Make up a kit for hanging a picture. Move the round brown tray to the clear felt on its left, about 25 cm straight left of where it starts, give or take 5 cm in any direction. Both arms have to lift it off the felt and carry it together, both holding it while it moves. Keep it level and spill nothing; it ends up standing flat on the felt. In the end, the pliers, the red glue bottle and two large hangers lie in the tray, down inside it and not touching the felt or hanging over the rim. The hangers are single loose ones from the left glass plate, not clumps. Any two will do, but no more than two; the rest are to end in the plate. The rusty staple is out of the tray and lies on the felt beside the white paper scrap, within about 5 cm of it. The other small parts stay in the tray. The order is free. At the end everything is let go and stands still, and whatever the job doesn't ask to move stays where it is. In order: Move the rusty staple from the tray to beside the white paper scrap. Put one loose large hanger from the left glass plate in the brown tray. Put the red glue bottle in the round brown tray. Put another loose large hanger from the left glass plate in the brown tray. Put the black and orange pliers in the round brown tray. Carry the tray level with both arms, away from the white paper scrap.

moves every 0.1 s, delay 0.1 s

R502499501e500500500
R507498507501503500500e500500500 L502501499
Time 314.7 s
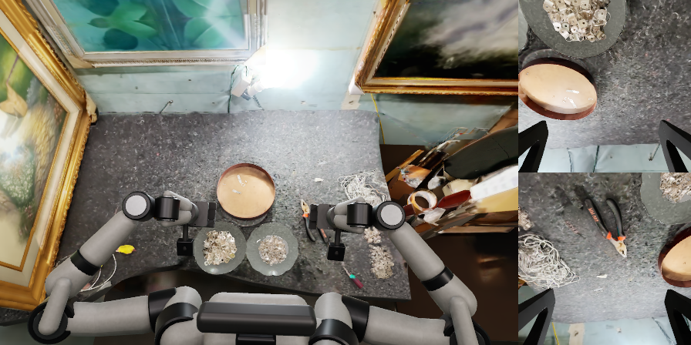C561 R551732336498596528401495509089e605696256 L454732339501596529400500504089e392694267

R514496512502505501500e501502499 L501501499
R523494518503508502500e501503497
R531492523504511503500e501505497 L501501499
R536490526505513505500e501507496
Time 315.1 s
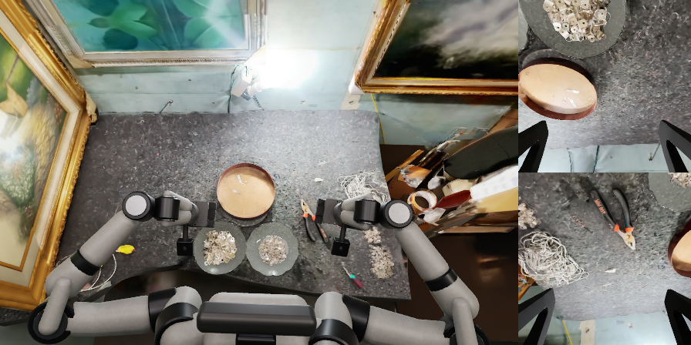C561 R559731340498595531402492520089e605698255 L454732339501596529400500504089e392694267

R542490528506515505500e501509497
R547490529506516506500e500512497
R550492528506517508500e499514499
R553494527506518509500e498516500
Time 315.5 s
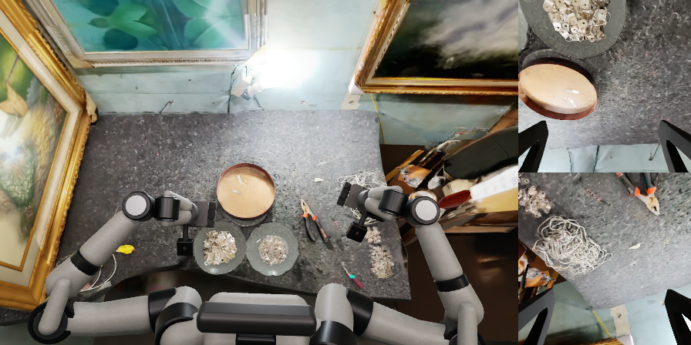C561 R578729350497593538411481540089e605703254 L454732339501596529400500504089e392694267

R552500525505517509500e497518503
R548508523504516510500e495520506
R542514523504515512500e494522510
R534522524502513513500e492523514
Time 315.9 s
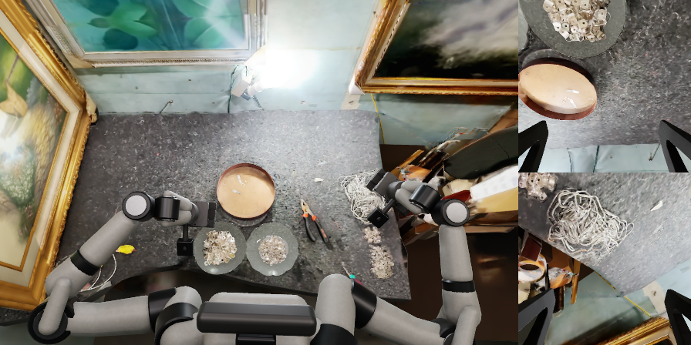C561 R597733359493590544427465559089e603711256 L454732339501596529400500504089e392694267

R522529525500511513500e490523520
R507533528500508512500e487522525
R492535531499505512500e485520530
R475538534497501512500e483517535
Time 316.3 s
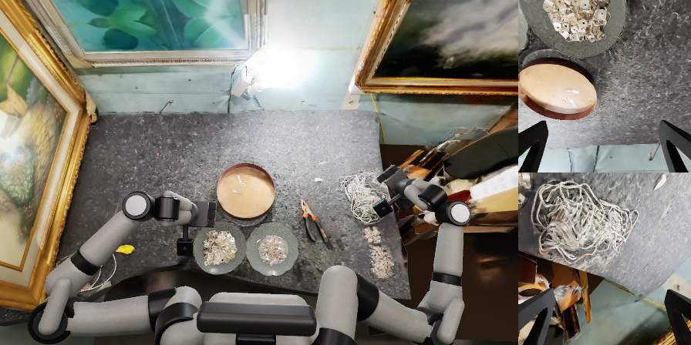C561 R601749369481588543443454568089e598720266 L454732339501596529400500504089e392694267

R459536537496497511500e480513540
R444532537496493508500e477509543
R431526536496490506500e475504544
R420521533496487503500e473499545
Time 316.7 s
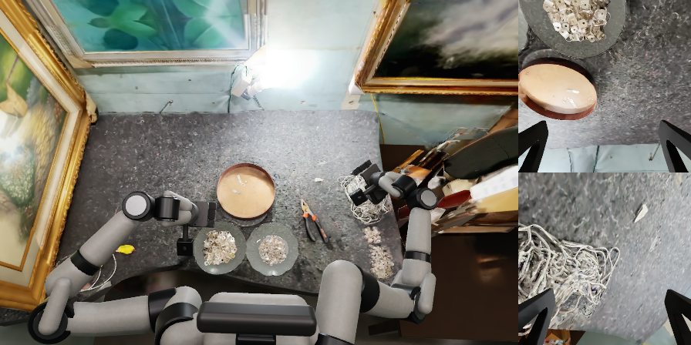C561 R579765383466588534444452568089e590725282 L454732339501596529400500504089e392694267

R414515529497484500500e471494546
R412508524498482497500e469489545
R414504517499480494500e468484542
R417501510500479492500e468480539
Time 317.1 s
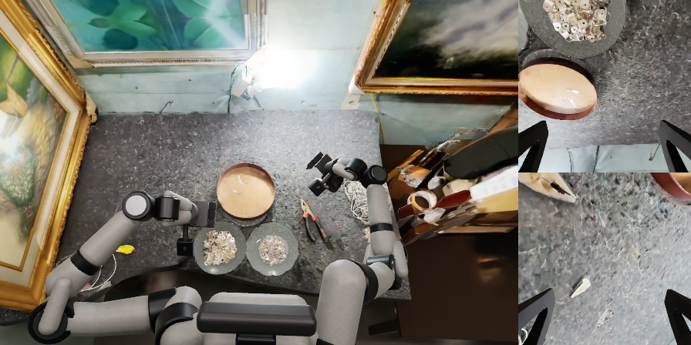C561 R543772393461590519428457554089e578722300 L454732339501596529400500504089e392694267

R424499504502480489500e468478534
R433498500503480487500e469477530
R444498498504481486500e468475527
R455498498505482485500e470475522
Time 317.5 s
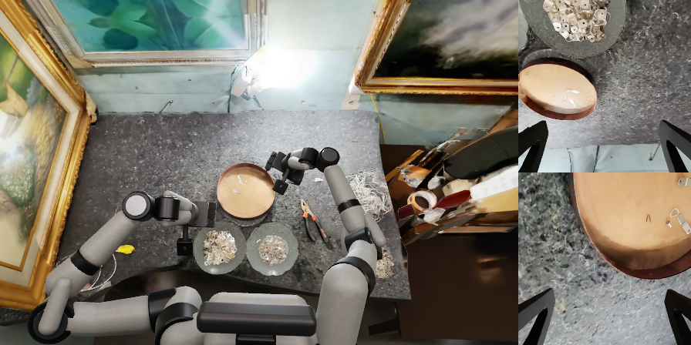C561 R513772394472595511409470529089e565714313 L454732339501596529400500504089e392694267

R463497497505483485500e472475518
R472497497506485485500e475477515
R479497498506487486500e479480511
R487499500505490488500e482483508
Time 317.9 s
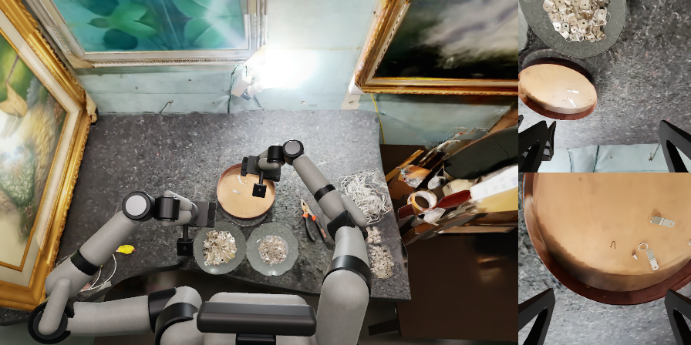C561 R498771392488598513401487507089e555705320 L454732339501596529400500504089e392694267

R493500501505492489500e486485506
R498500500504494492500e491489504
R501500501502497495500e495493502
R506502503501499497500e498497501
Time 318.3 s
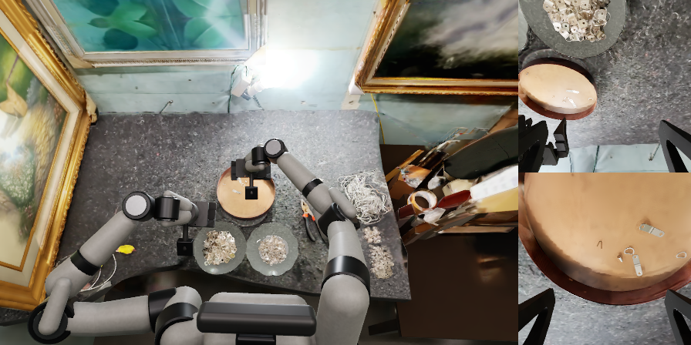C561 R493769392496598517400496497089e550701322 L454732339501596529400500504089e392694267

R508504502501500497500
R507503501
R508504501
R508504501
R507504500
R505503500
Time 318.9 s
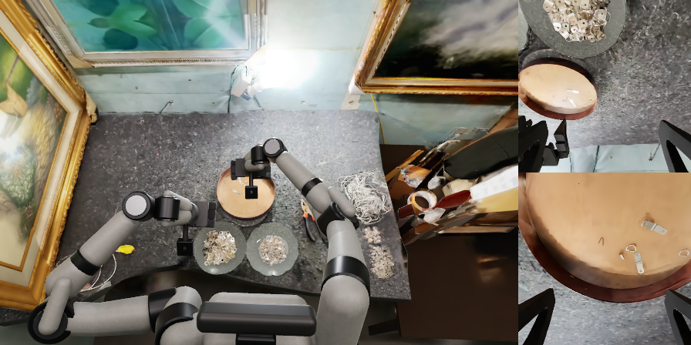C561 R493770392497598517400498497089e550700322 L454732339501596529400500504089e392694267

R504502501
R502500501
hold
hold
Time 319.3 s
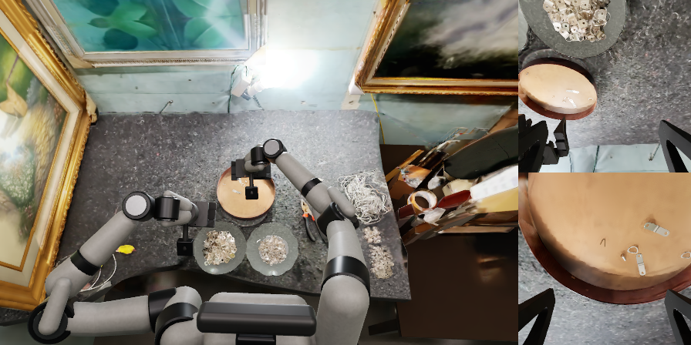C561 R494770392498598518400499497089e549701322 L454732339501596529400500504089e392694267

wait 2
R501510500499501500460
R503521500498501500460
R504526500497501500460
R498523497497501501467
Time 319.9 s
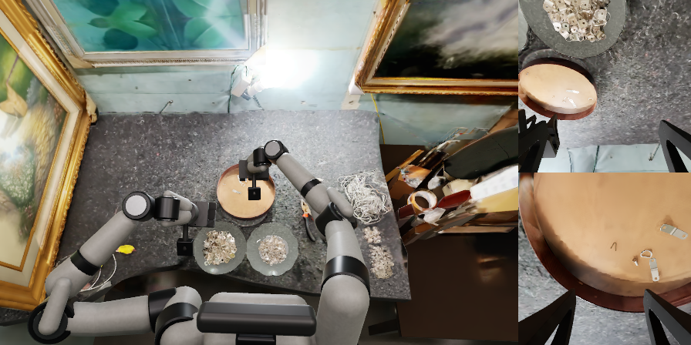C561 R497777393500599516400500499039e548701322 L454732339501596529400500504089e392694267

R496516498498501501483
R497510499499500501495
R499509499499500501500
R499509499
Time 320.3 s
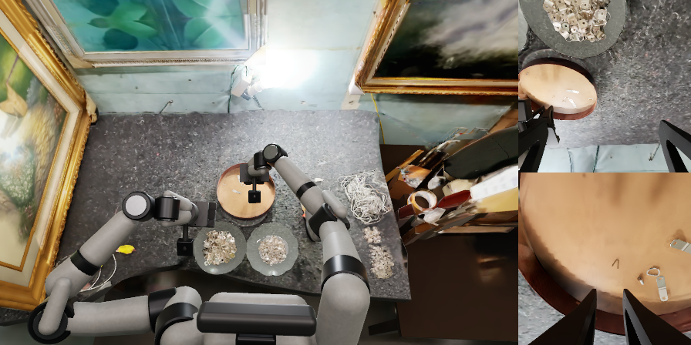C561 R497782393500599515400500500021e544703322 L454732339501596529400500504089e392694267

R499509499
R498508499498500501500
R498506499
R497506498
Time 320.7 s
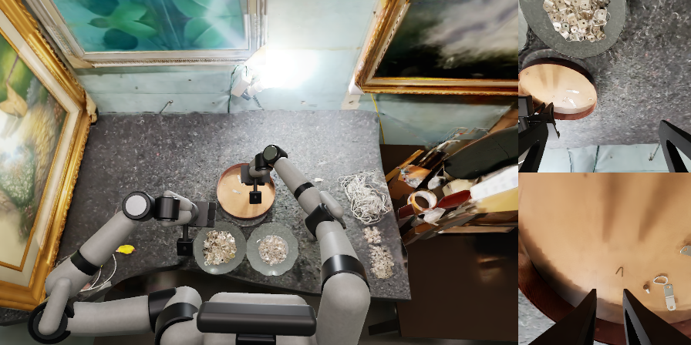C561 R498785393500599513400500500021e542704323 L454732339501596529400500504089e392694267

R497506498
R499507498499501501500
R499504499
R498501499
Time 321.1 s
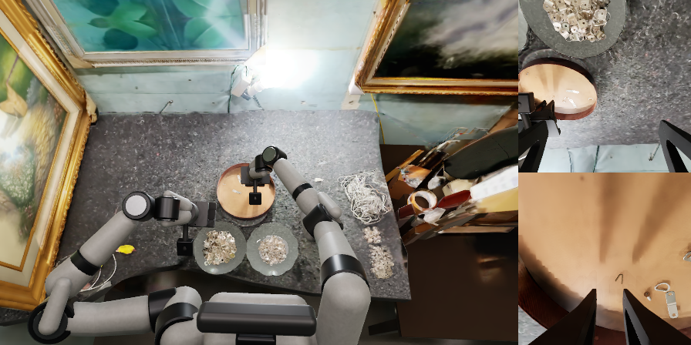C561 R498787393500599513400500501021e541704323 L454732339501596529400500504089e392694267

R498500499
hold
hold
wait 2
R497502500
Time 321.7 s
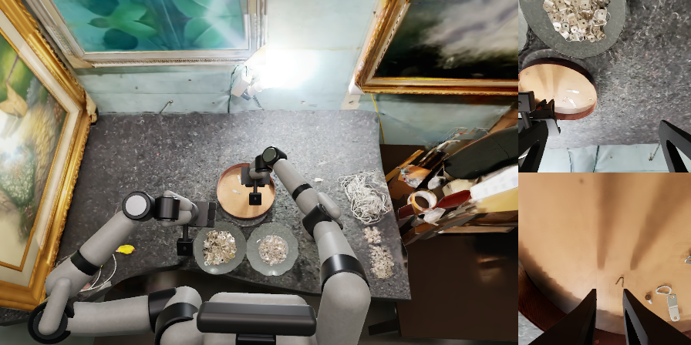C561 R498788393500599513400500501021e540704323 L454732339501596529400500504089e392694267

R495503499
R494504499
R496505499
R498503500
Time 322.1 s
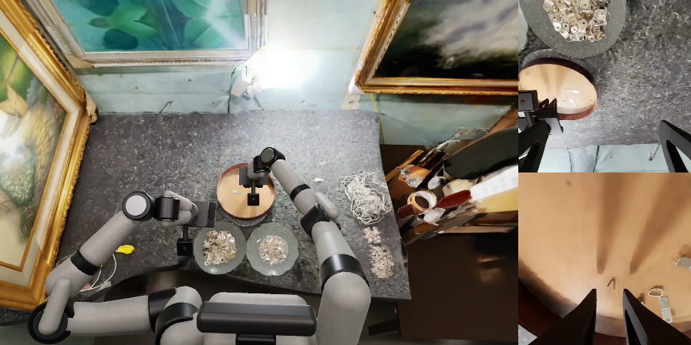C561 R496789392499599513400499500021e539705323 L454732339501596529400500504089e392694267

R499503500
R500505501
R501507500
R500507500
